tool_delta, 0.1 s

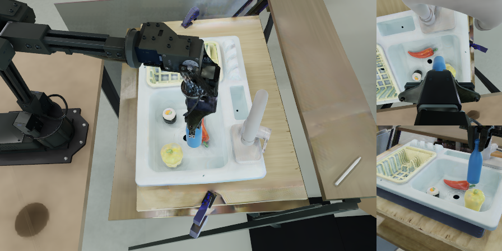R -2 410 230, 0 100 -1, -12 -1 -99, 14. Camera 563, -3 88 47, 100 3 0

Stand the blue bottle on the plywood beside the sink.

R497494496499499501486
